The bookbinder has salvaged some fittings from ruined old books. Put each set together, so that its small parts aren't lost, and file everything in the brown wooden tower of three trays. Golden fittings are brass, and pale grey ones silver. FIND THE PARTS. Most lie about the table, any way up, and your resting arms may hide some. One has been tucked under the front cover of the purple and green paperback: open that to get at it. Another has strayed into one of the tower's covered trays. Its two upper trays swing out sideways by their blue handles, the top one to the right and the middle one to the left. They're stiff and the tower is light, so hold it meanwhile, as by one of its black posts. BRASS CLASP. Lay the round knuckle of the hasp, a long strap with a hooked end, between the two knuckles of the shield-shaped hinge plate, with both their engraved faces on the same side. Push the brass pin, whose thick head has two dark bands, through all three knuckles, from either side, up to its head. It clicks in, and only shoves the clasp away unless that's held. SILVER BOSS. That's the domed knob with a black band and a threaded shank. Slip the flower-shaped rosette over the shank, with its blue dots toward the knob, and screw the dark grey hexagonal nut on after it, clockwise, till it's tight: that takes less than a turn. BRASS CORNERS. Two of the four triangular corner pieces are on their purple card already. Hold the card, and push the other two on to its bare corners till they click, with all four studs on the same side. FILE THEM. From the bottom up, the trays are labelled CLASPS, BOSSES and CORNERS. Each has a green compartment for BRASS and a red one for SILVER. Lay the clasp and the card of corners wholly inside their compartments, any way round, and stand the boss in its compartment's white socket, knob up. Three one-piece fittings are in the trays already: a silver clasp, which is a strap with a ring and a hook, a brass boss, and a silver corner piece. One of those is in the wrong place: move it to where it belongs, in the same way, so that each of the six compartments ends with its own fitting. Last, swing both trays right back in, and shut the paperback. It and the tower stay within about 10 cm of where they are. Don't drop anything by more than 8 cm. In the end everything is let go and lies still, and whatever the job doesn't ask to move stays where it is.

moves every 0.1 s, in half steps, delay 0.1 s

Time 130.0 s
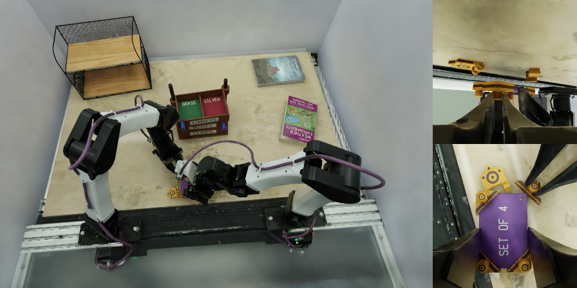C562 R473720321427567516522499598060 L467723335523585453581509558011

R478472522509506513490 L517490453490506495490
R481476519509504513490 L515490459490504495490
R483478515507504511490 L515490463492504495490
R485482511505502508490 L512492467494506496490
R487486507503502508490 L512494469494506496490
R490490503502500506490 L510496473496506496490
R490490503502500506490 L510496473496506496490
R490490503502500506490 L510496473496506496490
R490490503502500506490 L510496473496506496490
R490490503502500506490 L510496473496506496490
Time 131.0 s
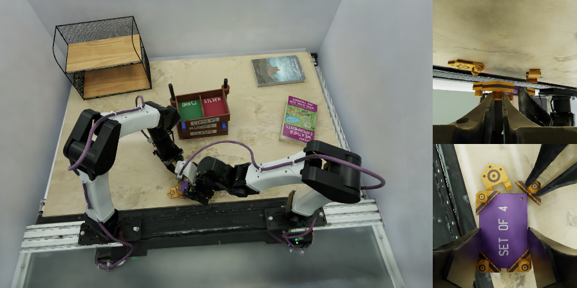C562 R473720320428567516521500598060 L468723335523586454581510558011

R492490505504502506490 L510496475496504496490
R489490507504502506490 L508494478
R489488511506504506490 L507492482
R489486513506504506490 L505490486494500498490
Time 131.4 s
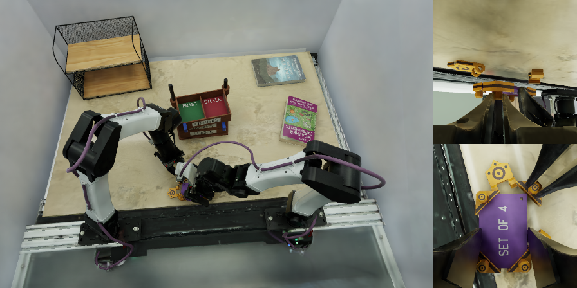C562 R473721318428568513520501598060 L468724333522586454582509556011

R489486515508504507490 L505490488494500498490
R489486515508504507490 L505490488494500498490
R489486515506504506490 L505490488494500498490
R489486515506504506490 L505490490
R489486515508504507490 L505490490494500498490
R489486515508504507490 L505490490
R489486515508504507490 L505490490494500498490
R489486515508504507490 L505490490494500498490
R489486515508504507490 L505490490494500498490
R489486515506504506490 L505492490
R489486515506504506490 L500492496
R489486515506504506490 L496492502
R489486515506504506490 L491492509
R489486515506504506490 L489492515
R489488515506504506490 L485492519
